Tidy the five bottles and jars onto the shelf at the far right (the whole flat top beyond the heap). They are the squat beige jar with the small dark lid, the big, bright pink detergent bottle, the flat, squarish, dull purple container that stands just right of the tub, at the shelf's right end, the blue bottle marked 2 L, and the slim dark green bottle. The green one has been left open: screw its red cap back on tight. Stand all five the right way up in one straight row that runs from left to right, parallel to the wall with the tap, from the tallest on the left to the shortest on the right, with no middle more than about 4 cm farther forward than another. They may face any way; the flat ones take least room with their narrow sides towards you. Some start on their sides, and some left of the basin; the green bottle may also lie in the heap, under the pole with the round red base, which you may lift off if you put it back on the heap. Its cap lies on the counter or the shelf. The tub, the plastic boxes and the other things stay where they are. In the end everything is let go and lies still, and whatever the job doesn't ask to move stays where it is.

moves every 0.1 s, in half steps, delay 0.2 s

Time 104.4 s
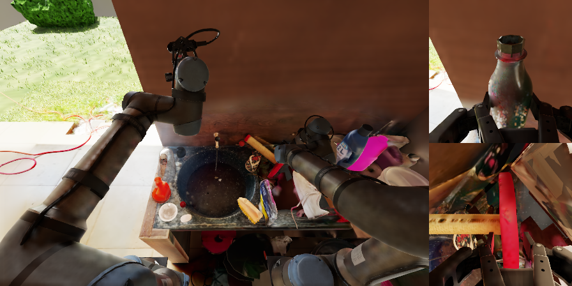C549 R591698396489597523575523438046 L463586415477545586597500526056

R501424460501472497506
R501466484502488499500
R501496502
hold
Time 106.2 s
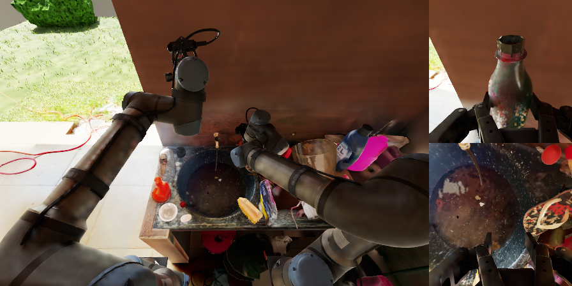C549 R525697391488599507587507548052 L463586415477545586597500526056

R266568373503388488500
R291566360501396488500
R320560357500404491500
R351556362500416491500
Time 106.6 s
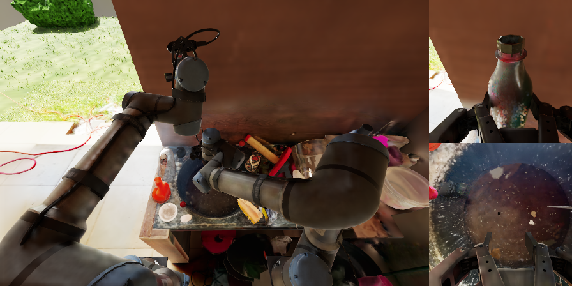C549 R480710370494600501534501594052 L463586415477545586597500526056

R387546381501430493500
R416536407502448495500
R450520441501468497500
R477510473502488499500
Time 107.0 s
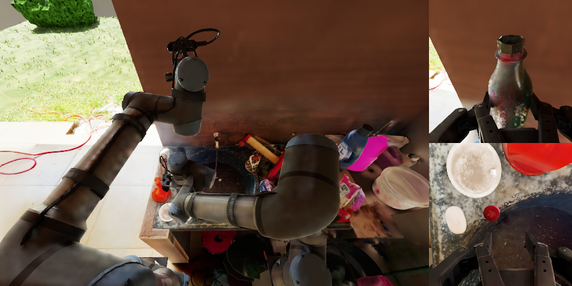C549 R454720347499600500483500599052 L463586415477545586597500526056

R493502494
hold
hold
hold
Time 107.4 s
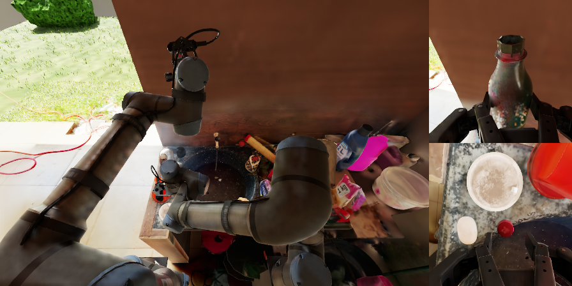C549 R450721342500600501474499597052 L463586415477545586597500526056

hold
R500514496
R498526492
R498522492
R498522496
R500526500
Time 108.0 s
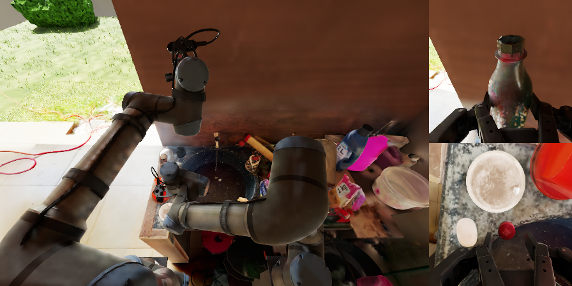C549 R450724341500600501474499597052 L463586415477545586597500526056

R500534500
R502524499
R502516499
R500510500
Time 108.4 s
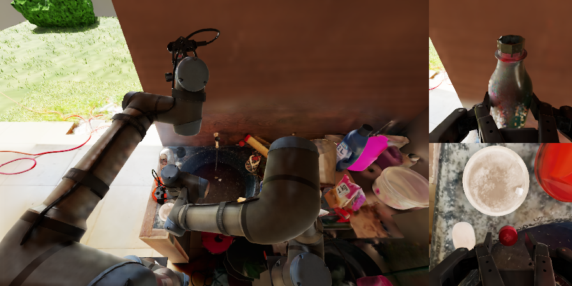C549 R450728341500600501474499597052 L463586415477545586597500526056

R500506500499500498460
R500502500499500498460
R500500500498500501460
R500500500498500501466
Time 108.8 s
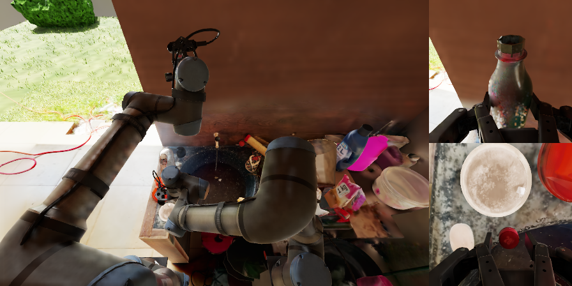C549 R450730341500600500474500597043 L463586415477545586597500526056

R500500500500500500470
R500500500500500500470
R498500501500500500470
hold
